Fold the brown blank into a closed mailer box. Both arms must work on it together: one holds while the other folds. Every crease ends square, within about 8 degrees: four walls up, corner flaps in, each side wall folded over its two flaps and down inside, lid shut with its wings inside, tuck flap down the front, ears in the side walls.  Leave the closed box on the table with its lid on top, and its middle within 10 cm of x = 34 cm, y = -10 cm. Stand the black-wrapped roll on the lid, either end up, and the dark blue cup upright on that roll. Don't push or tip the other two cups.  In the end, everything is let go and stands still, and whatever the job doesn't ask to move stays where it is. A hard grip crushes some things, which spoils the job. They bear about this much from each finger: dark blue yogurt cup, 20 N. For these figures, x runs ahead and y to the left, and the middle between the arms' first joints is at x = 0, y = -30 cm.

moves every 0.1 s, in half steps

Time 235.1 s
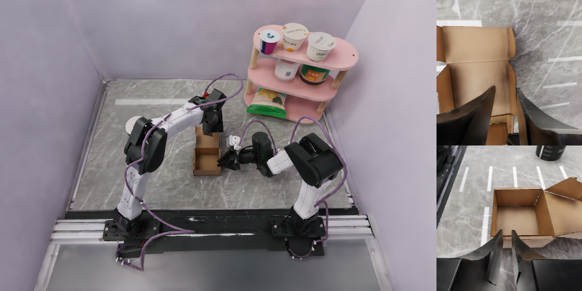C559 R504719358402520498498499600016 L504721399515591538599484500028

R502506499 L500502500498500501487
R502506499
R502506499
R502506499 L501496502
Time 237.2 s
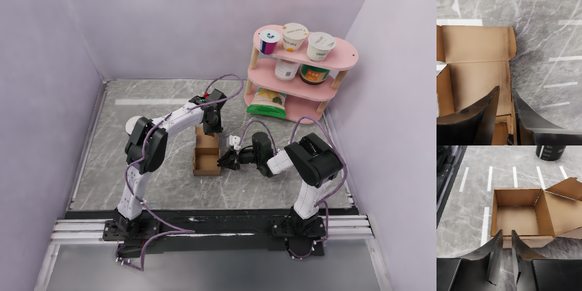C559 R504719358402520498498499600016 L504722399514592537599484500023

R502506499 L500500500500500500514
R502506499 L500498500500500500511
R502506499
R502506499
R502506499
R502506499 L506502498500500507509
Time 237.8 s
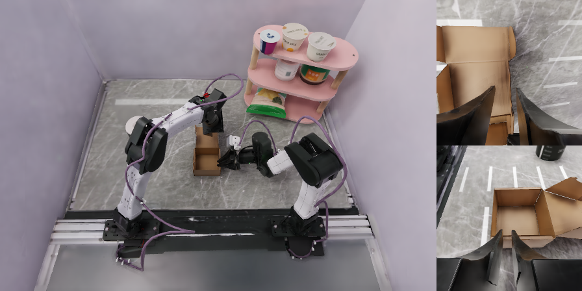C559 R504719358402520498498499600016 L504721399514592537599484500036

R501506497 L512502497500500514509
R501506497 L518502495501500521513
R502506499 L513512491499500524507
R502506499 L513518480497500528505
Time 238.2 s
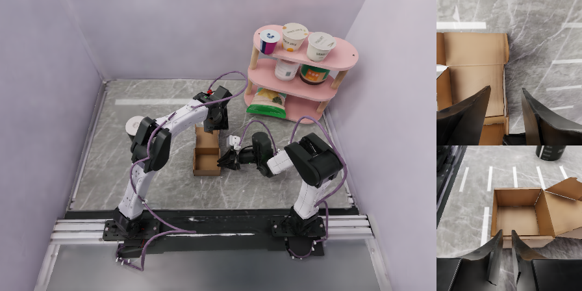C559 R504719358402520498498499600016 L506720401510592539599489500050

R502506499 L506518480496500524500
R501506497 L501516483499500524506
R502506499 L499514484499500524505
R502506499 L502512489499498524500
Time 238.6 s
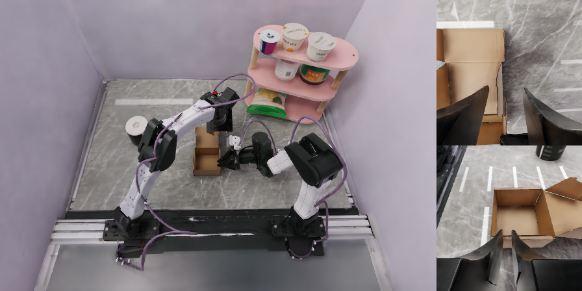C559 R504719358402520498498499600016 L508720400503592538600497499055

R502506499 L502512489500500519500
R501506497 L496514486498498515500
R502506499 L489516486499498513500
R502506499 L491512489499498510500
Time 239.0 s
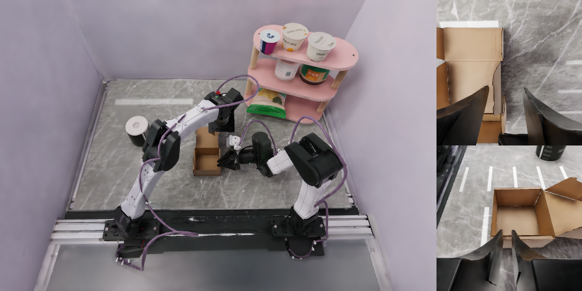C559 R504719358402520498498499600016 L509721399499593538600502500055

R502506499 L495512492500500507500
R501506497 L496512493500500507500
R502506499 L497512492500500507500
R502506499 L497512492499500506500
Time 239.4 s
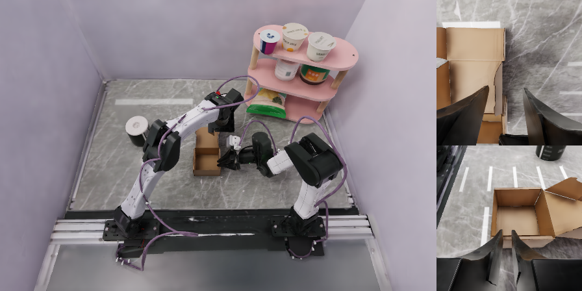C559 R504719358402520498498499600016 L508721399497592539600504500055

R502506499 L498510494
R502506499 L498508497
R502506499 L496504498
R502506499 L497504499
R501506497 L497504499
R501506497 L497504499
R502506499 L497504499
R502506499 L497504499
R502506499 L497504499
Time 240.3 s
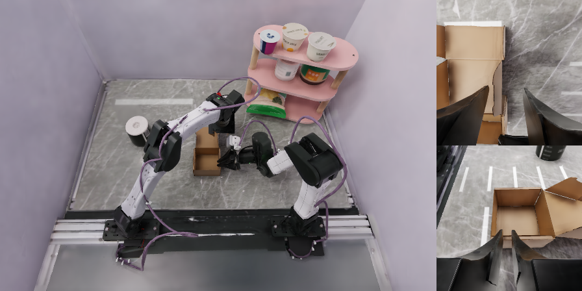C559 R504719358402520498498499600016 L509722398496592538600505500055

R502506499
R502506499
R502506499
R501506497
R502506499
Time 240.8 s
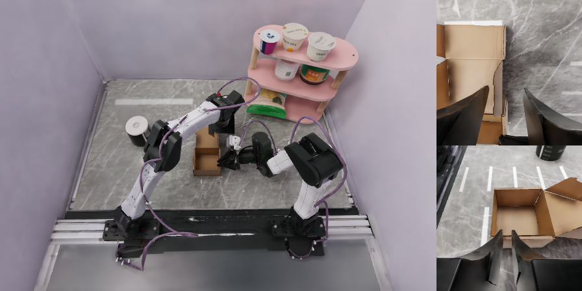C559 R504719358402520498498499600016 L508722398495592538600505500055

R502506499 L500498500500500500485
R502506499 L500500500500500500485
R501506497 L500500500500500500489
R502506499
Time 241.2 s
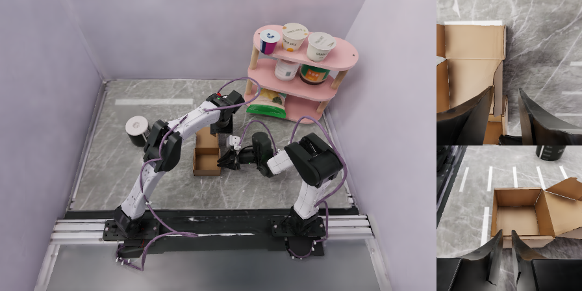C559 R504719358402520498498499600016 L508722398495592538600505500040

R502506499
R502506499
R501506497 L500500500500500500487
R502506499 L500498500500500500487
R502506499 L500498500500500500490
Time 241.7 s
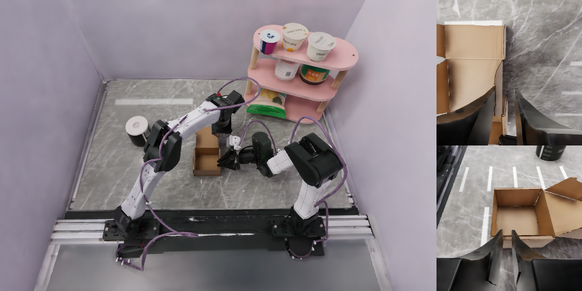C559 R504719358402520498498499600016 L508722398495592538600505500028

R502506499
R502506499
R502506499
R502506499
R502506499
R501506497
R502506499
R501506497
R502506499
R502506499
R502506499
R502506499
R502506499
R502506499
R502506499
R501506497
R501506497
R502506499
R502506499 L503498501500500500517
R502506499 L503498501500500500517
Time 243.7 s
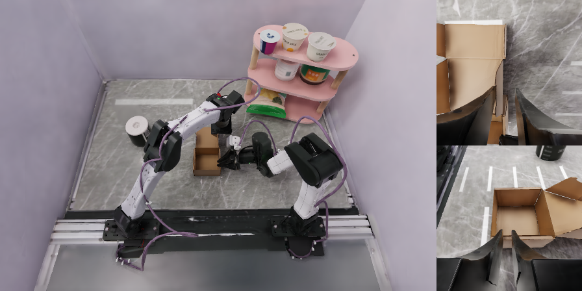C559 R504719358402520498498499600016 L508722398495593537600506500037

R502506499 L501498502500500500513
R502506499 L501496502
R502506499 L501496502
R502506499 L503496501
R502506499 L501496502
R502506499 L501496502502500499513
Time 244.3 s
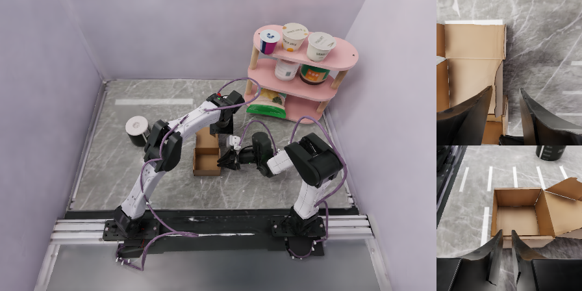C559 R504719358402520498498499600016 L508722398495593537600506500046

R501506497 L501498502502500499513
R501506497 L501498502502500499510
R502506499
R502506499
R502506499
R502506499 L500492500
R502506499 L500486500
R502506499 L500460500
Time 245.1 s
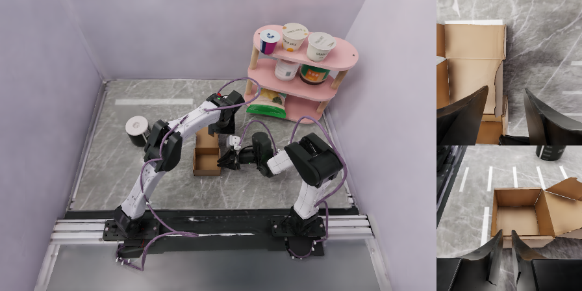C559 R504719358402520498498499600016 L508722398495593537600506500057

R501506497 L500432500
R501506497 L501414502
R502506499 L496416498
R502506499 L485460491493500507500
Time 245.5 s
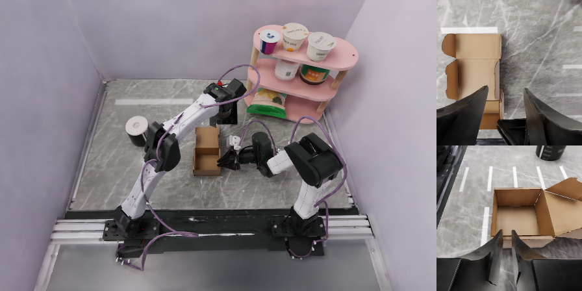C559 R504719358402520498498499600016 L511706401500590543600500500057

R502506499 L474500488488500510500
R502506499 L451526505484500512500
R502506499 L436528527488502510500
R502506499 L433522540490502506500
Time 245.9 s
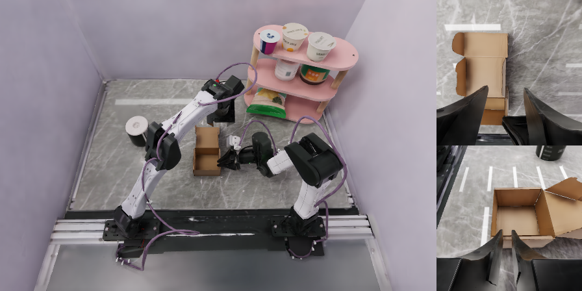C559 R504719358402520498498499600016 L507706401497591540600503501057

R501506497 L426518552490502504494
R501506497 L432518553490506504494
R502506499 L450518541491508501495
R502506499 L451532534490510499500
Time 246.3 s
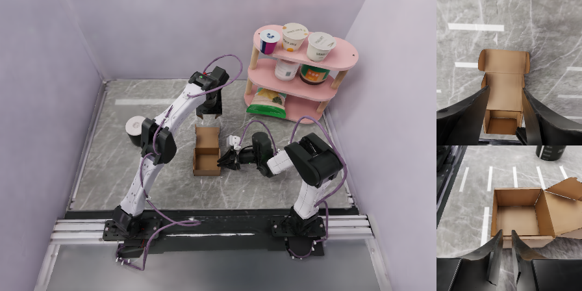C559 R504719358402520498498499600016 L494708412495592539600504504052

R502506499 L448544526489508498500
R502506499 L445556528490508495500
R502506499 L440552536495506492500
R502506499 L449532540500506488494
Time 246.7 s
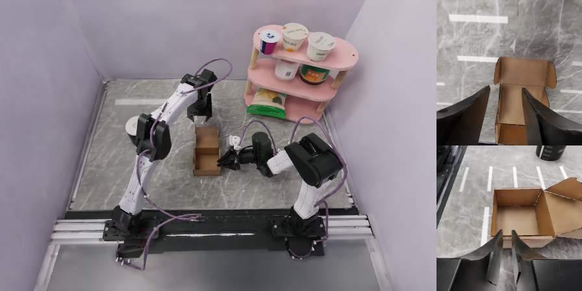C559 R504719358402520498498499600016 L483719416493595531600506505051

R502506499 L459514540506506487494
R502506499 L485494529509508487500
R502506499 L503492512508510490500
R502506499 L513498494508510490500
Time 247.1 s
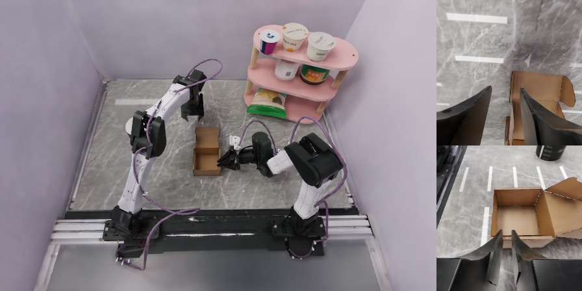C559 R504719358402520498498499600016 L477724420494595531600504507046

R502506499 L518506484506510491500
R502506499 L517498486506508491500
R502506499 L522494493509508492500
R502506499 L526492495511508491500
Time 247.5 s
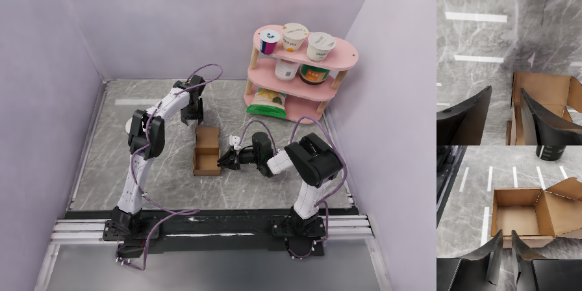C559 R504719358402520498498499600016 L477729418495595530600504506046

R502506499 L523498488509508492500
R501506497 L521490492507508493500
R501506497 L520486494509506492500
R502506499 L519482497509506492500
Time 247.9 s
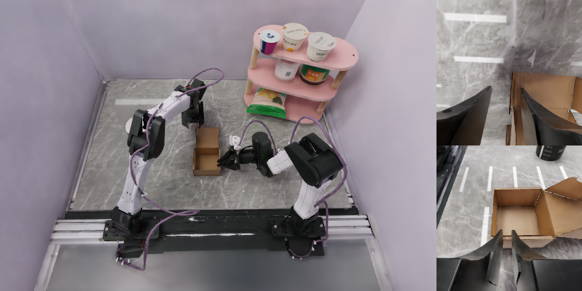C559 R504719358402520498498499600016 L478732416495595531600503505046

R502506499 L516488492507506493500
R502506499 L518488491506506494500
R502506499 L518488491507506493500
R502506499 L519484493507506493500
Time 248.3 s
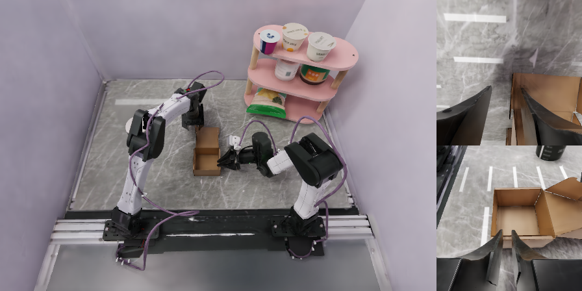C559 R504719358402520498498499600016 L478735415496595531600503505046

R502506499 L517480494506506494500
R502506499 L518476498506506494500
R502506499 L517474496506506494500
R502506499 L517474496506506494500
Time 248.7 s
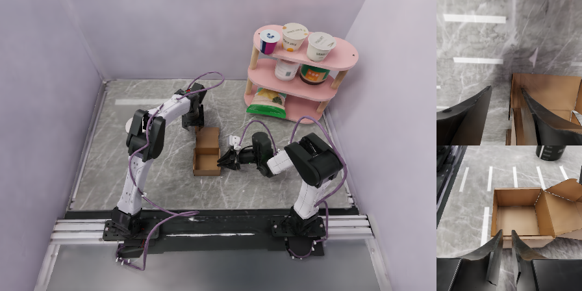C559 R504719358402520498498499600016 L478735415496595532600503504046

R501506497 L517474496506504494500
R502506499 L516476495504506495500
R502506499 L514476496504504495500
R502506499 L511484498502504496500
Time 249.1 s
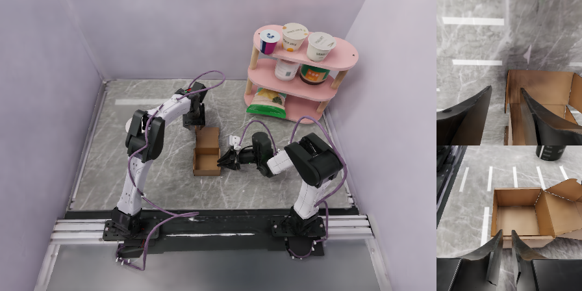C559 R504719358402520498498499600016 L480732414498594534600501503046

R502506499 L504494500
R502506499
R502506499 L496508498
R501506497 L496508498
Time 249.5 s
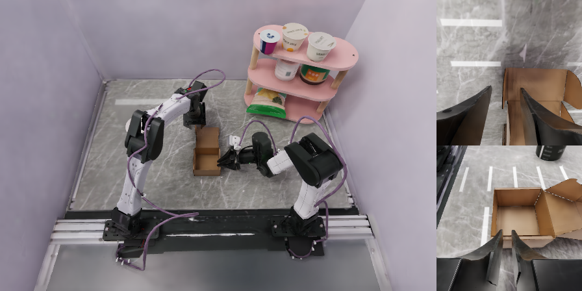C559 R504719358402520498498499600016 L480731414499594535600500502046

R501506497 L496508498
R502506499 L497506499
R502506499 L497506499
R502506499 L497506499
R501506497 L497506499
R502506499 L497506499
R502506499 L497506499500500500482
R502506499 L497506499500500500482
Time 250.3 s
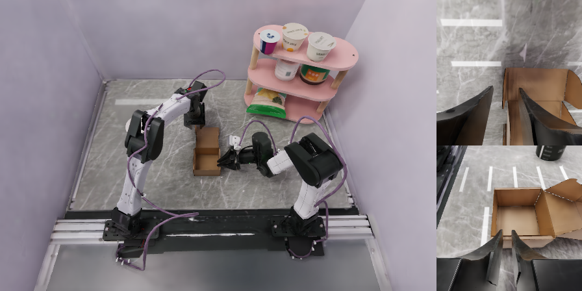C559 R504719358402520498498499600016 L480731414499594534600500502035

R502506499 L497506499500500500487
R502506499
R502506499
R502506499
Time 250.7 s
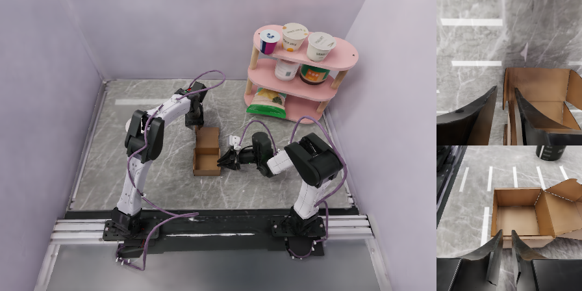C559 R504719358402520498498499600016 L480732414499594534600500502028

R502506499
R502506499 L501500502500500500482
R502506499 L500498500500500500482
R502506499 L500498500500500500487
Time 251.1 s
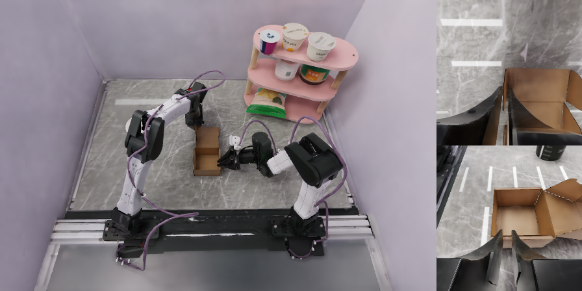C559 R504719358402520498498499600016 L480732414499594534600500502011

R502506499
R502506499
R502506499
R502506499
R501506497 L500498500500500500489
R501506497 L500498500500500500489
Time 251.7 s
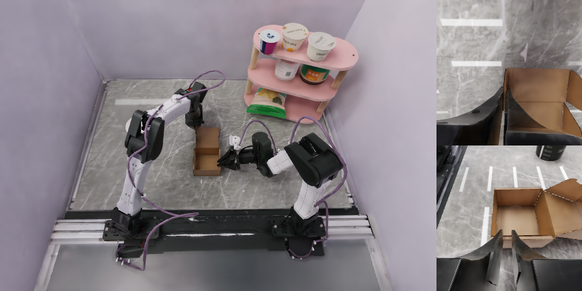C559 R504719358402520498498499600016 L480732414499594534600500502003

R502506499 L500498500500500500494
R502506499
R502506499
R501506497
R502506499
R502506499
R502506499 L501496502
R501506497 L501492502
R501506497 L503480505504498500500
R502506499 L504470507509498499500
R502506499 L504446510519498500500
R502506499 L501424513526498500500
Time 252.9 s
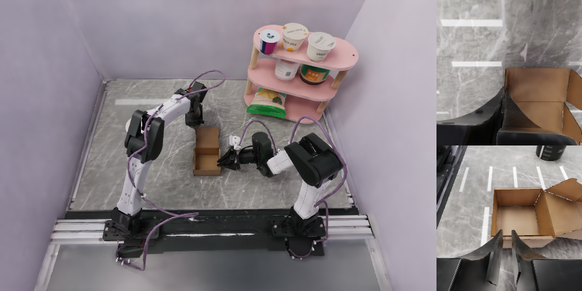C559 R504719358402520498498499600016 L480731414500593536600500502001

R502506499 L502404511535498499499
R502506499 L503396508539498499499
R502506499 L503400501540500500499
R502506499 L504410495539500501500
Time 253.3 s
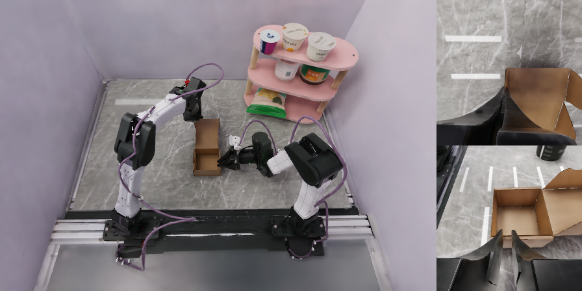C559 R504719358402520498498499600016 L480717415500586550600498502001

R500506500 L506418487537500502499
R500506500 L504422481535500503499
R500506500 L504424473536500501499
R502506499 L506426468536500501499
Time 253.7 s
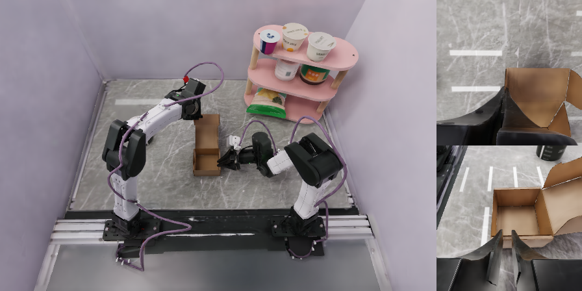C559 R504719358402520498498499600016 L480705411500578563600498502001

R502506499 L506430461536500501499
R502506499 L505436456534500502499
R502506499 L505442452534500502499
R502506499 L504448450534500502499
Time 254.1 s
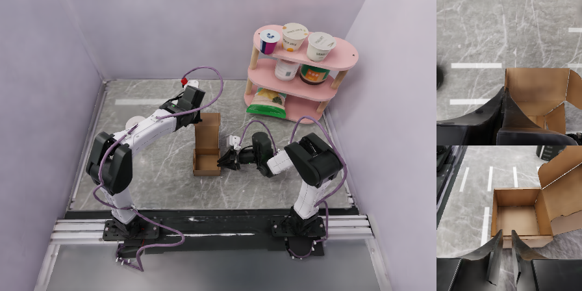C559 R504719358402520498498499600016 L480695403500567574600498502001

R502506499 L504454447537500502499
R502506499 L503458446537498502499
R502506499 L504464443537498502500
R502506499 L503468441536498501500
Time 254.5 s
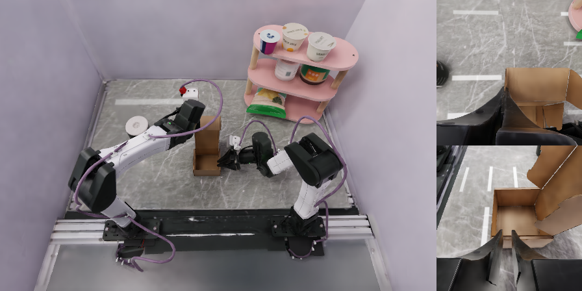C559 R504719358402520498498499600016 L480690393501555584600498500000

R502506499 L502478463527498502500
R500506500 L500482467524496501500
R502506499 L500486474524496501500
R501504502 L495488470526496500500
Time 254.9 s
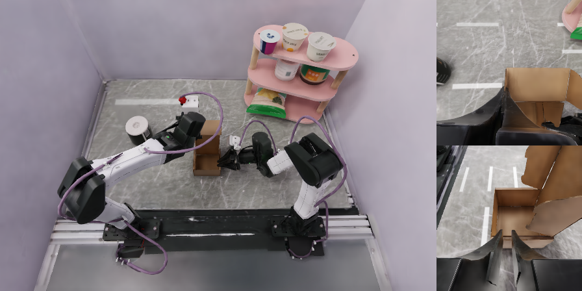C559 R504719358402520498498499600016 L481688387501547588600499500000

R503506501 L498486475522496500500
R500506500 L498488482519496500500
R500506500 L499488487517496501500
R500506500 L496490486517494501500
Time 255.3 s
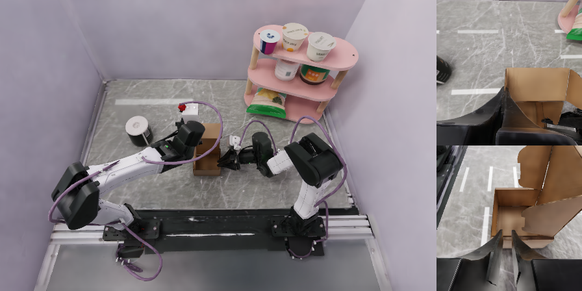C559 R504719358402520498498499600016 L481687382502541591600498499000

R501504502 L496490483517496501500
R501504502 L498490485517496501500
R501506502 L496490486516496499500
R500506500 L495490489514496500500
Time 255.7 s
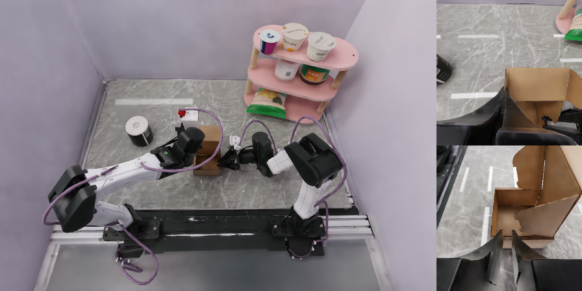C559 R504719358402520498498499600016 L481688379502536593600498499000

R500504500 L496490493512496500514
R501506502 L496488498510496501505
R501504502 L496490500509494499500
R501506502 L497494502507496500500
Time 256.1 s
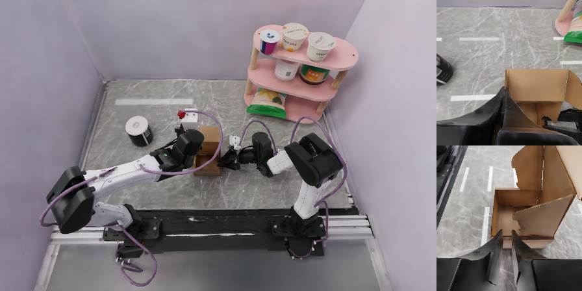C559 R504719358402520498498499600016 L481687379502534594600499499001

R500506500 L498496501506496501500
R501504502 L498496501506496501500
R501504502 L498496501504496500500
R501504502 L497498502504496500517
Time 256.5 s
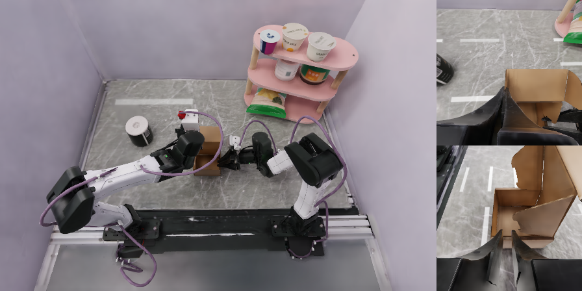C559 R504719358402520498498499600016 L481686378501533594600499499003

R501506502 L497498502502496499517
R501506502 L498500501502498499513
R501506502
R500506500 L502504499
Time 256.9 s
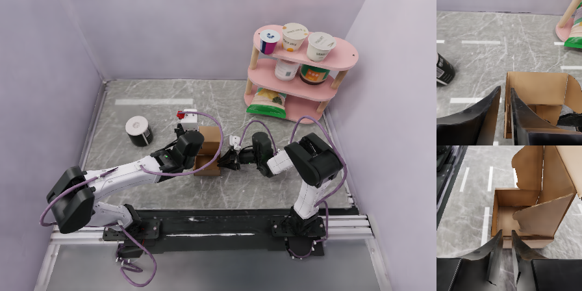C559 R504719358402520498498499600016 L480685379499531595600498502017

R500506500 L502506499
R501504502 L502506499
R501506502 L502506499
R501504502 L502504499
R500506500 L502504499
R501506502 L502504499
R501506502 L502504499
R501504502 L502504499
R501504502
R501506502
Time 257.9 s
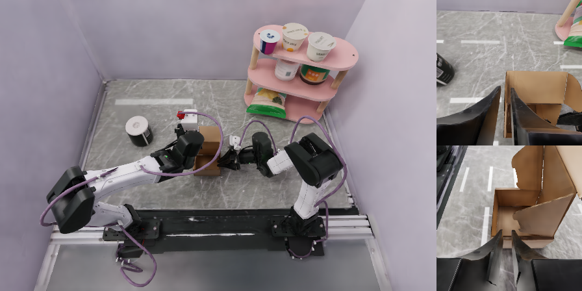C559 R504719358402520498498499600016 L481686379500531595600498501017

R501504502
R500506500
R500504500
R500506500
R501504502
R501506502 L500502500498500501510
R501506502 L500502500498500501510
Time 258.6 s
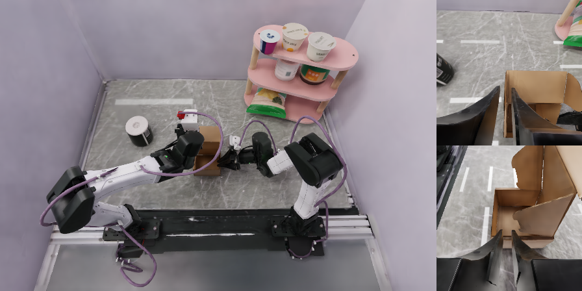C559 R504719358402520498498499600016 L481686379500532595600498500023

R501506502 L500500500498500501507
R501506502
R501506502
R500504500 L501496502
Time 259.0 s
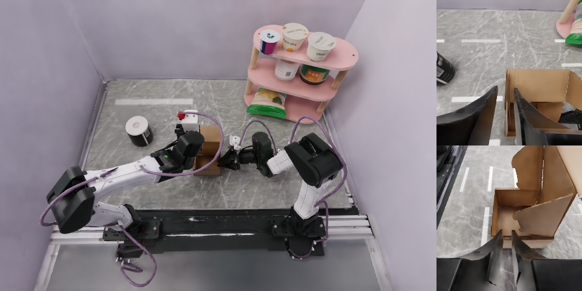C559 R504719358402520498498499600016 L480687378500532595600499500027

R500504500 L501496502494500499500
R500506500 L502496503488500500500
R501504502 L502498503474500500500
R501504502 L506494506461500499500
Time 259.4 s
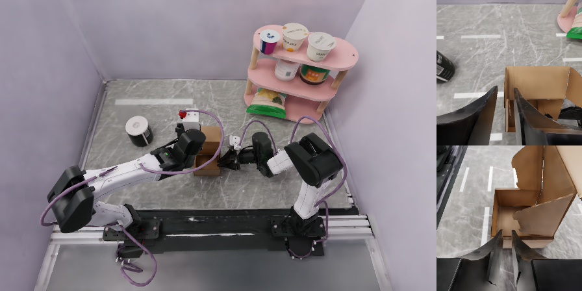C559 R504719358402520498498499600016 L481687378501539592600500499027

R501506502 L503502505451500498500
R501506502 L500514500443502501500
R501504502 L496526490438502504500
R501504502 L496528486437504505500
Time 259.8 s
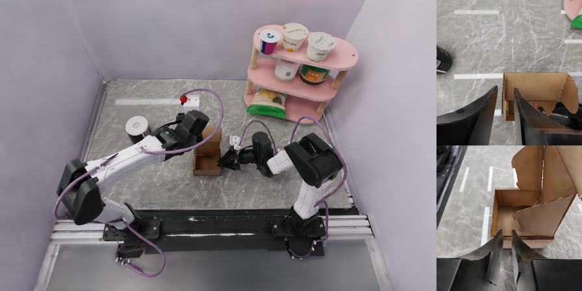C559 R504719358402520498498499600016 L482686381500559581600500500027

R500506500 L496526483437504505500
R500506500 L497522481437504505500
R500504500 L497520481437502502500
R501506502 L496518479437502502500
